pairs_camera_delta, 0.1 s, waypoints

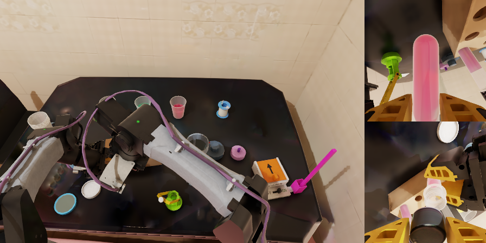R -155 103 639, -32 39 86, -88 -47 -11, 30. L -198 136 723, 70 32 64, 3 -91 42, 22. Camera 788, 0 -64 -77

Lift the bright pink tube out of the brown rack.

R: position x=-7 y=-1 z=+9 rotation rx=+1.7 ry=-1.4 rz=+0.9 grip=-30 | L: rotation rx=+0.3 ry=+0.2 rz=-0.2 grip=-22
